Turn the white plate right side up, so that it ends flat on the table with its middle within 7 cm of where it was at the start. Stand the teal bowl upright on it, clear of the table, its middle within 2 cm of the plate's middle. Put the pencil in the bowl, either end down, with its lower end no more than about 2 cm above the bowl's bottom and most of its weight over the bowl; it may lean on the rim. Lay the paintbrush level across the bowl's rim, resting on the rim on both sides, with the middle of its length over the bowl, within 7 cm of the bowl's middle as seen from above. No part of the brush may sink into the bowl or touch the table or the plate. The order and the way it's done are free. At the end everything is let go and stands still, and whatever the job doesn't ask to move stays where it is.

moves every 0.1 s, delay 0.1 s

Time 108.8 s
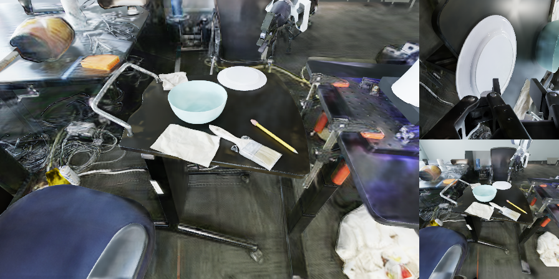C545 R546572450450562440466422449040e577443409

R497508509494507498500
R498507509495506498500
R498506509495506498500
R497506509495506498500
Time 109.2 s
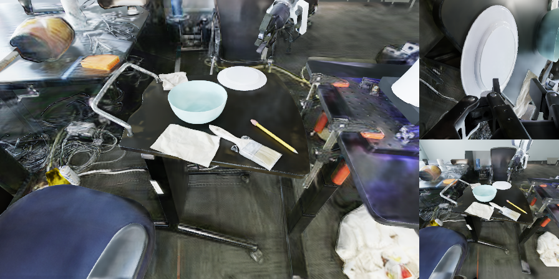C545 R545573453445560441463420453040e578446411

R498505506495505498500
R499505502496503498500
R499504500496502498500
R499504499497501497500
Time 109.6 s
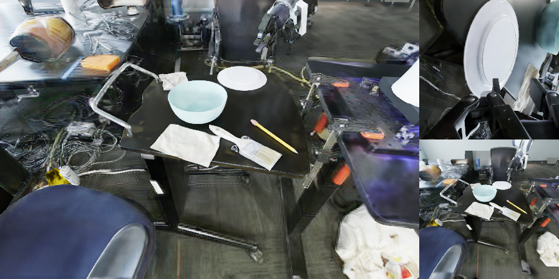C545 R545573455443558442462419455040e579447413

R499504499497501497500
R500504499497501497500
R500504498497501498500
R501503498
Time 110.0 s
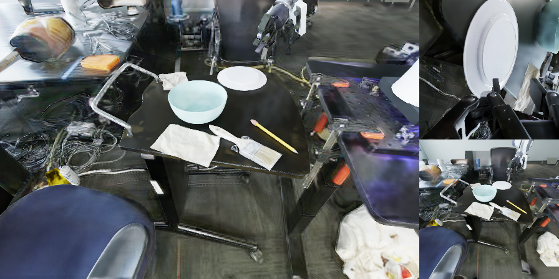C545 R544574455443558442461418457040e579448413

R501502499
hold
hold
hold
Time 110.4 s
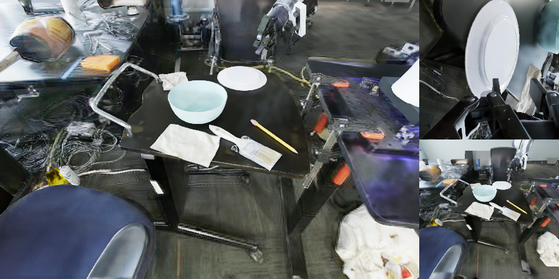C545 R544575455444557441460418459040e579449413

hold
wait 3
R502507500495501505500
R504515502490502510500
R506524505486503515500
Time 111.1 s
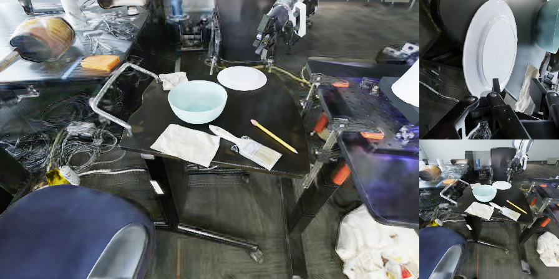C545 R544574454442555440462416461040e580451415

R509532508484504518500
R508536510483504519500
R507537510484503520500
R504536509484503520500
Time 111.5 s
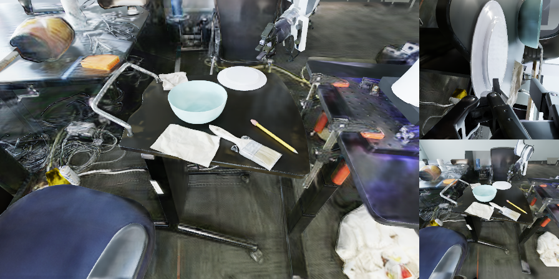C545 R547580455432534435474406478040e589465425

R502535509484502520500
R496531504486502517500
R492528500489501514500
R485522492493500509500
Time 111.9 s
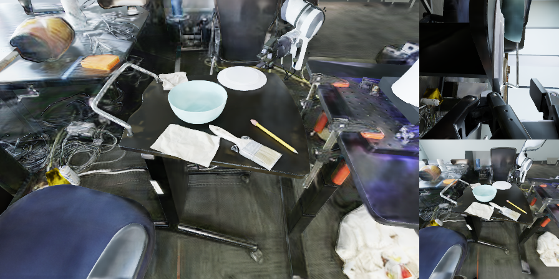C545 R548588456425510435492400494040e601487431

R478515487496499505500
R476509485
R477504485
R485504490
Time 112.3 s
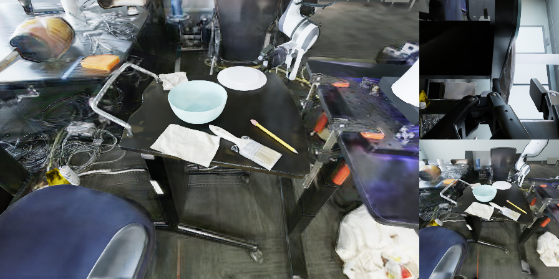C545 R544592453424501435500400499040e603497430

R491504493
R496505496501500498460
R498505498501501497460
R498505498501501497463
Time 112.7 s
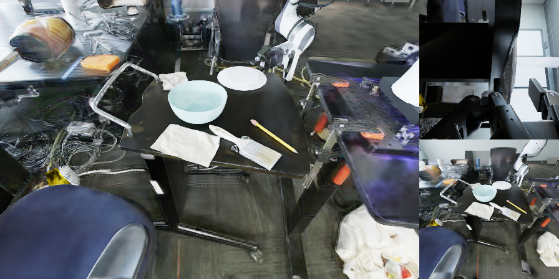C545 R541592452425500433500400499032e602497429

R498505498501501497473e499495501
R498505498501501497483e499495501
R498504498500501498491
R499504498501501498492
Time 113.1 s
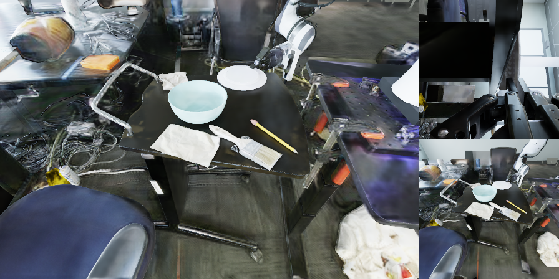C545 R541592451425501434500400499008e601496429

R500504499501500498492
R500504499
R501504500
R501504500
